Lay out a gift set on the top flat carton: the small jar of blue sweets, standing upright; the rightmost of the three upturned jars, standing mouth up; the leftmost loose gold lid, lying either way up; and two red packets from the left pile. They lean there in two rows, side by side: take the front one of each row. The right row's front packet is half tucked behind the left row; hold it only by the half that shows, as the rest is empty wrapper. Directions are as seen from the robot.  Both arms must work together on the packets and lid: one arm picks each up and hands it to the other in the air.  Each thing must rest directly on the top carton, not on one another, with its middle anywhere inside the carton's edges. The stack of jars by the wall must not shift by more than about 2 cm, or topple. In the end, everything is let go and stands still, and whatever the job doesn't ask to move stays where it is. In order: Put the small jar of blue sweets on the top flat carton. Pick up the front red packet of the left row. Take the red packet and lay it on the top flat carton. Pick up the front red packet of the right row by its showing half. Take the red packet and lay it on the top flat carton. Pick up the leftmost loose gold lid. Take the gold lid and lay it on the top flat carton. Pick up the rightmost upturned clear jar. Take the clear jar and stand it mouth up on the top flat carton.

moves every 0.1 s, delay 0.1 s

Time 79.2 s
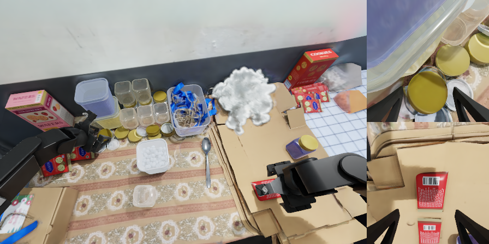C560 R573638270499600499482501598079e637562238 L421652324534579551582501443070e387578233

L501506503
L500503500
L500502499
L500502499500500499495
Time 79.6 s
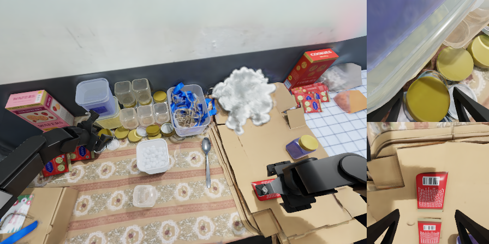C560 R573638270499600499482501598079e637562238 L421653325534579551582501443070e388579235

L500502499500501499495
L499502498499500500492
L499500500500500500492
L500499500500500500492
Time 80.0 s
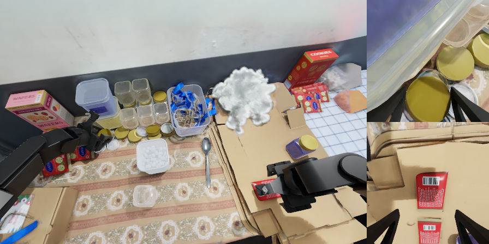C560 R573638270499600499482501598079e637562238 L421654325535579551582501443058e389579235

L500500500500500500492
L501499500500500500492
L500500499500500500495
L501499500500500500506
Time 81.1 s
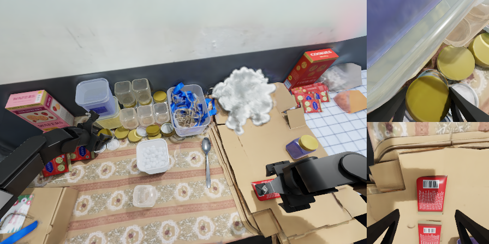C560 R570636271492600498482500598079e637562239 L422653325534579551582501443056e388578234

R460482521498502526500 L502486481
R456479527498503529500 L502481467
R452481529498505531500 L499475463500500500500
R450482528497505532500 L512470466499500493500
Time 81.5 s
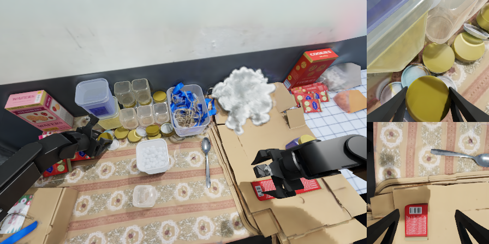C560 R552626279450587496486497599079e635565241 L425648315535579550583499444056e386577226

R450482527496504532500 L523469472498498488500
R451481529497505532500 L535467484496495481500
R451481529496505532500 L544468489493493474500
R451483528496504531500 L547469496493491473500
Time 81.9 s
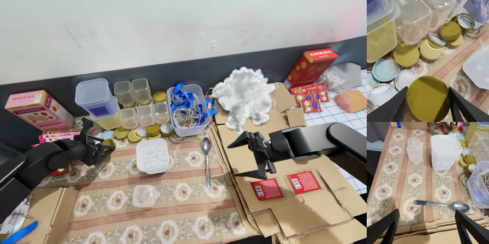C560 R531614288414551494491497600079e627576244 L438636307553571548583470452056e386576218

R451484529497504530500 L553471494492491471500
R453485527496504529500 L554472492492492470500
R456486525496504527500 L551471494492491470500
R469493519496503518500 L550471494492490471500e535530482
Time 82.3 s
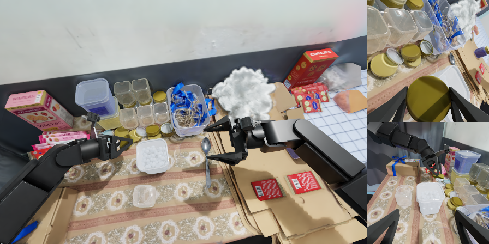C560 R512605298400509497497498600079e614588248 L460625306573548548566431470056e395585214

R480499512497502511500 L551470493492491471500e541531480
R492503507499501504500 L552469493492490469500
R497506504 L550469494492490470500
R496503502 L547471494492490471500
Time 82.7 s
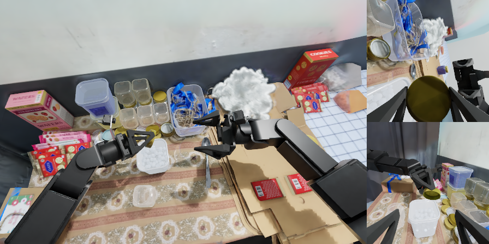C560 R508603300400499498498499600079e607592250 L481613305581521555532406489056e411597208

R496503501 L546473493492491472500
R496503501 L534481494494494479500
R496503501 L524488493496497486500
R497503501 L509496495497498494500
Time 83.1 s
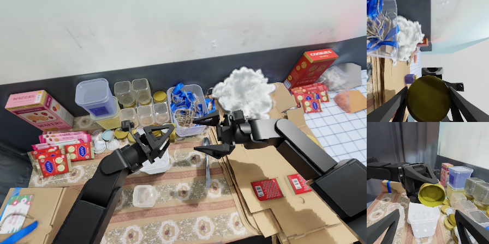C560 R508604301400499498498500600079e607592250 L495605305579500562502400498056e426604204

R498501500 L503500495
L501501495
L501501496
L501501496
L501501497
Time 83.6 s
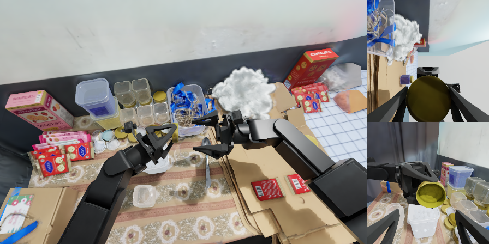C560 R507604301400500498498500600079e606593250 L496605304578500562501400499056e428604203

hold
hold
hold
R496500500
R491499501
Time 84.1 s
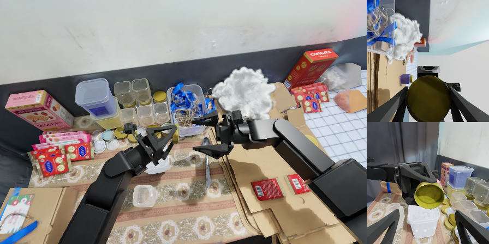C560 R507604301400500498498500600079e605593250 L496605304578500562501400499056e428604202

R482498501
R477498502499500501500
R475498500
R476500499
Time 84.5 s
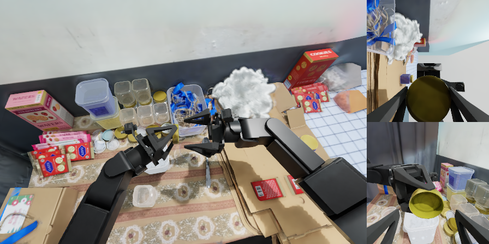C560 R499604302400500499499500600079e601596252 L496605304578500562501400499056e428604202

R483500499
R489500499
R496501500
hold
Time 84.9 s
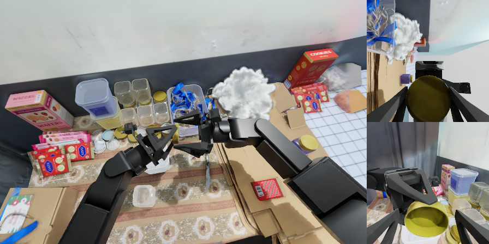C560 R494603301400499499499500600079e597597253 L496605304578500562501400499056e428604202

R499501500500500500495
R499501499500500500495
R499502499500500500490
R500502499500500500490
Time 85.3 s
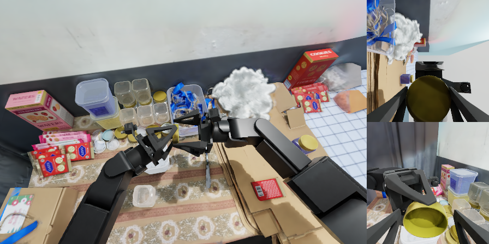C560 R494603302400499499499500600071e597597253 L496605304578500562501400499056e428604202

R500502499500500499490
R500500499500500500490
R500499499500500500490
R500500499500500500490
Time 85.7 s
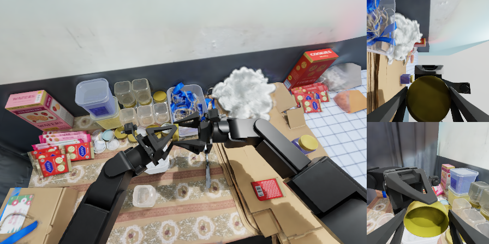C560 R494604301400499498498500600057e597597253 L496605304578500563501400499056e428604202

R500499500500500500490
R500500500500500500495
R501499500500500500495
R501500500500500500495
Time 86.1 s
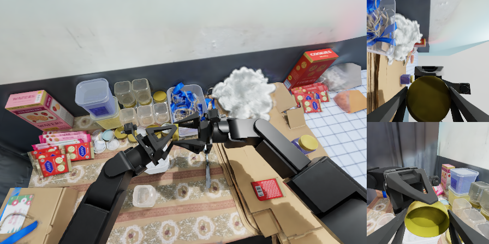C560 R494604301400499498498500600056e597597253 L496605304578500563501400499056e428604202

R500499500500500500505
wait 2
L500499500500500500520
L500499500500500500520
L500499500500500500512
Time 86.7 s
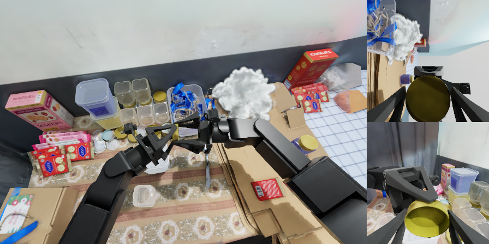C560 R494604301400499499499500600056e597597253 L496604304578500563501400499074e428604202

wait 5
R502500500 L497500498
R503500500 L495500496
R514501500 L488501492500501501500
R523502500500500498500 L481501489500502503500
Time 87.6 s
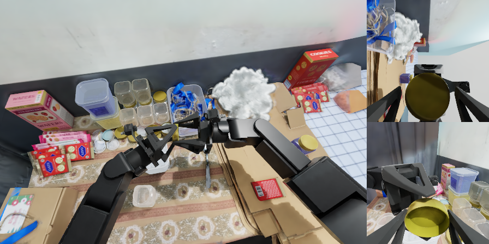C560 R494603301400498498498500600056e599596253 L497604302579499561499400500075e426603201

R542510501501500489500 L478504493501507510500
R554514502502499482500 L478505500503511515500
R562517503503499475500 L483504511505516521500
R564517505505498470500 L490501520507520524500
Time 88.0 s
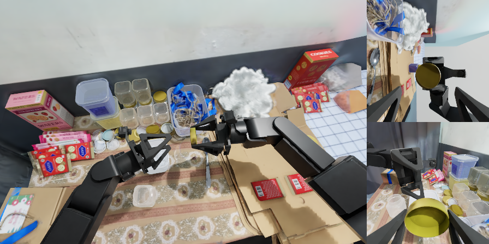C560 R513611302403522497497501600056e611588252 L490609298587516548518402500075e416599206

R564517502505496469500 L494498522508521524500
R562518501504496469500 L495503519507521524500
R561519500504496469500 L494505518506522524500
R561518500504496469500 L491507521505521525500
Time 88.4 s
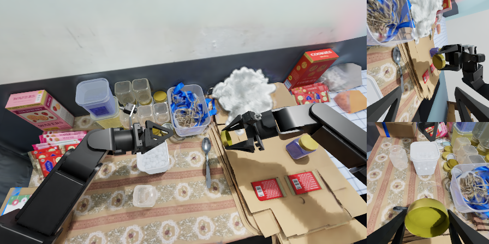C560 R539620303423564495492497600056e625574254 L490610303588542520546413480075e405594228

R562518501503497469500 L490507522505520525500
R562518501503497469500 L491507521505520525500
R562519500503497469500 L491507521505520525500
R563519501503496468500 L490507522504520525500
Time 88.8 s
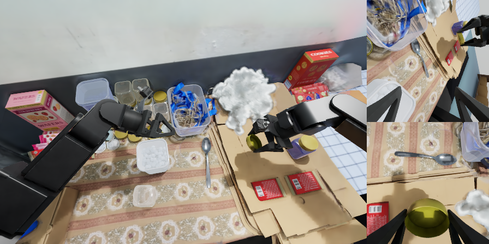C560 R564630304461592497487498599056e631564256 L489613308571571497563435458075e402586251

R557521500502497471500 L489507523504519525500
R552524502502498475500 L491507524505519524500e504463558
R538532500501499483500 L494506522505520523500e508461558
R524537499500501490500 L490506522505521526500
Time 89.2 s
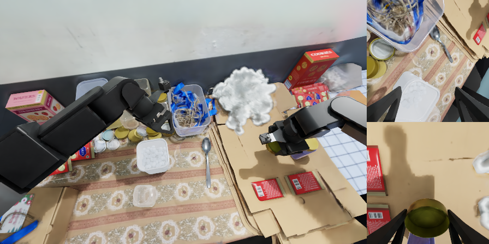C560 R584639305496600501481498598056e632562257 L486616313539591484564461434075e405575273

R509538496498501496500 L492506522504519525500
R498540490496500500500 L499506520504520523500e524451556
R498529491497501500500 L494503524505521525500
R503519492498501498500 L489502526506520526500
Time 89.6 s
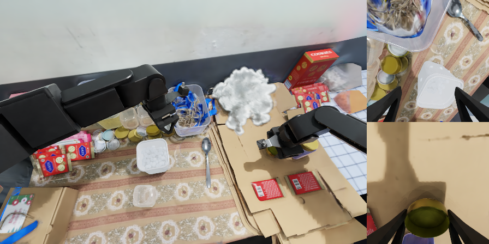C560 R586651306498600501482499598056e629565258 L484620318500599483550485415075e414559293

R503512493 L492504524505520525500
R500509493 L492504522504520525500e551449539
R499507493 L490502531505515520500
R500506493 L488501538506511516500
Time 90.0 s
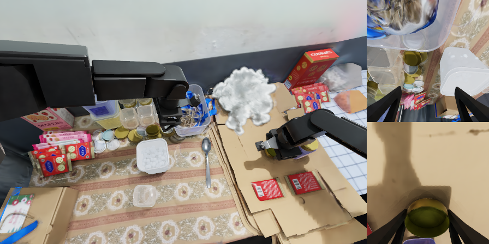C560 R586652306499600501482499598056e629566258 L483622324466594492523500403075e430543307

R501499493498500500524 L484504543504504509500e526480511
R501492493498500500524 L483504547503500505500e525478510
R501476496499500500516 L481498552505497504500
R501463498 L484502544504496502500
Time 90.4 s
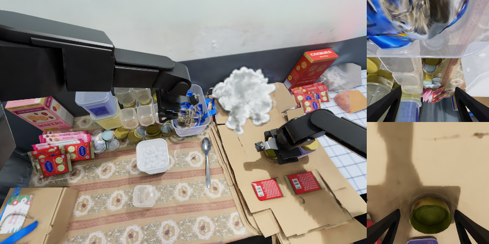C560 R585650303499600497482502598078e629565257 L478626338459591495517503402075e440538311

R506463503 L487507528503497502500
R505469505 L491508517503497502500e515496503
R502479506 L495509508e512496502
R502488506 L495504507
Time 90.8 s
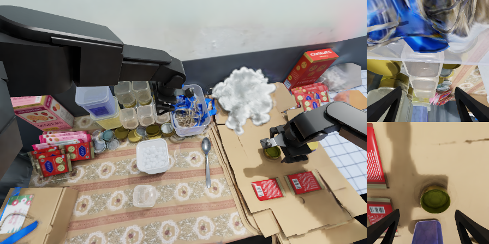C560 R585640303499600498482502598078e632562256 L475632342458590495519504402075e444537312

R503493504 L497500510
R504493504 L496501508
R503493504 L497501507
R503495504 L498503505
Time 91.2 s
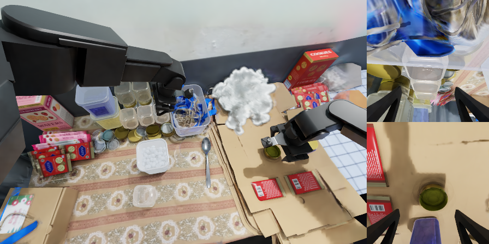C560 R586639303499600498482502598078e633561256 L475632344458591496520505402075e446538312

R501497502 L498503504
L498503502
L498501503
L498500503
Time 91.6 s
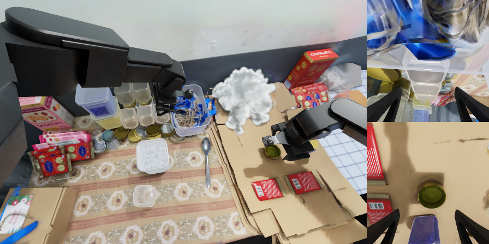C560 R586639304499600499482501598078e633561256 L475633344458591496520505402075e447538312

L498500503
L498500503
L498500502
hold
hold
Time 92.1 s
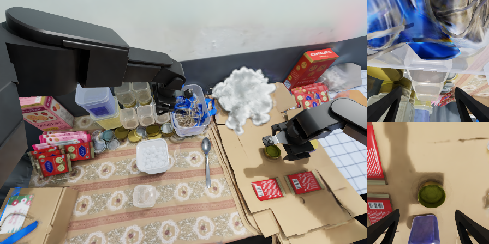C560 R586639304499600499482501598078e633561256 L475633345457590497520506402075e447538312

hold
L498501500500501500500
L497503500
L495504498
L494504498
L493503498
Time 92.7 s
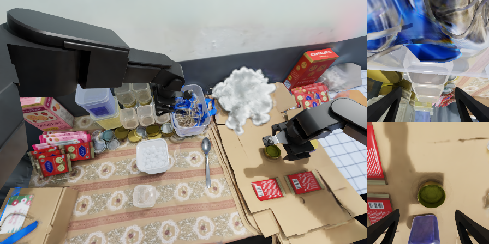C560 R586638304499600499482501598078e633561256 L475634345458591498519506402075e447539312

L493503498
L495504498
L494505499
L495505499
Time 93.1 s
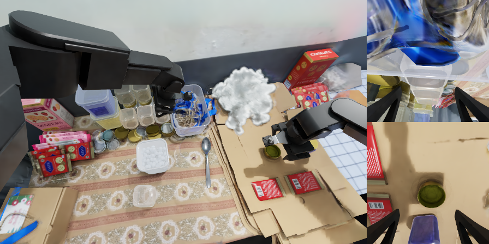C560 R586638304499600499482501598078e633561256 L474636344458591498518506402075e447540312

L495504501
L495504501
L495504500
L497504499
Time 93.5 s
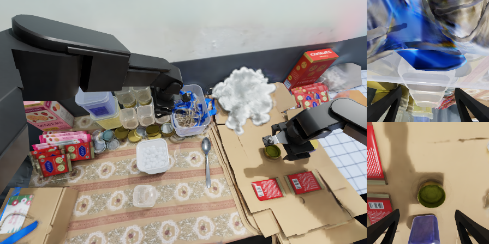C560 R586638304499600499482501598078e633561256 L473637344458591497519506402075e447541312

L499504499
L499504499499500500495
L501504499499500500495e498507498
L501504500500500500494e499507498
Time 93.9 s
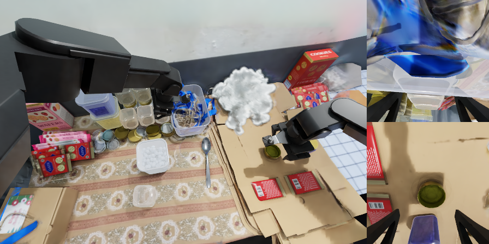C560 R586638304499600499482501598078e633561256 L472639344456590498517506402070e447542312

L504505498
L503500501
L503498502
L504498501
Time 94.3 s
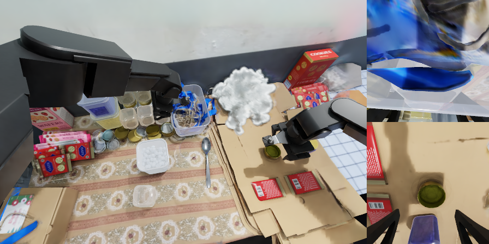C560 R586638304499600499482501598078e633561256 L472641343456590497518505402067e447544311

L504498501
L503498501
L502499501
hold
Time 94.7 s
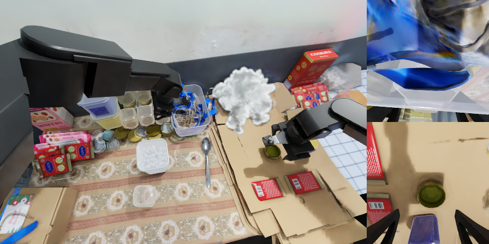C560 R586638304499600499482501598079e633561256 L473641344457590497518505402067e447544311

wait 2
L500500500500500500495
L500500500500500500495
L500500500500500500492
L500499500500500500492
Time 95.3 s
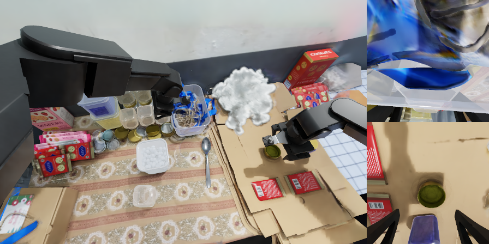C560 R586638304499600499482501598079e633561256 L473641344457590497519505402063e447544311

L500500500500500500495
L500500500500500500495
R492497500500501505500 L500497499500500500506
R484493500499501510500 L500495500
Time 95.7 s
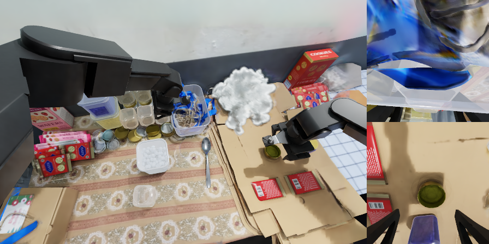C560 R585638304497600499482501598079e633561256 L473641344457590497519505402062e447544311

R469486498498501518500 L500487500
R458482497498502525500 L499480501
R451480497498502529500 L500468502
R447482493496502531500 L494457507
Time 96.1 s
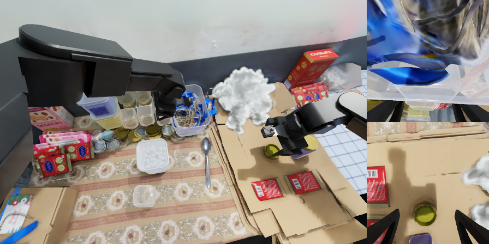C560 R569629305462593498486496599079e633562255 L475637341457590495517503402062e445541312

R445485490496502531500 L494449509
R440484491496502532500 L496448505
R440484490495502532500 L499455499502501493500e478459501
R441483492495502532500 L501461493502501488500e472460497
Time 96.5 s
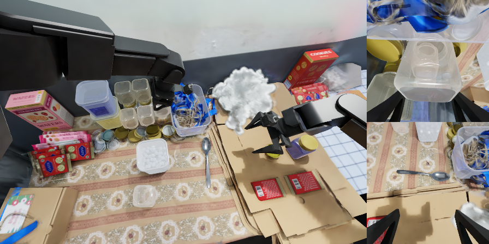C560 R548618304425566496491495599079e629569252 L477620342463593496520503402062e437531312

R442484492495502532500 L496472484503504483500
R443485493495503532500 L501487472503503474500
R447488494494504530500 L501492465502503471500
R448489494494503529500 L506494461501504469500
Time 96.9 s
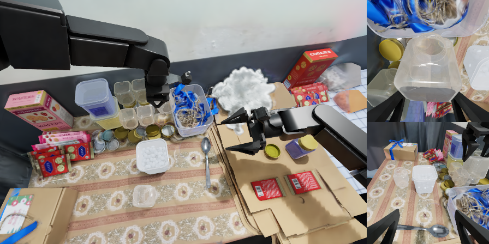C560 R525607302403523496495496600079e620581251 L479612336496600503518504402062e420524306

R460494495495502521500 L507497459501504469500
R470499496496502515500 L505497459501504469500
R486504497497502507500 L505496460501503469500
R495509497496501501500 L504496462501503470500
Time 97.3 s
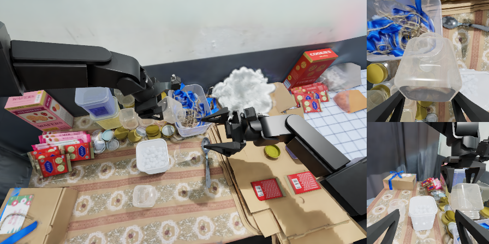C560 R514602301400500498498497600079e611590249 L484611322543590507513501401062e401530294

R497508496497501501500 L505496462501503470500
R497507497497501501500 L504496463501502470500e469526463
R497508496497500500500 L503497465501502471500e475527465
R497508496 L503498467500501472500
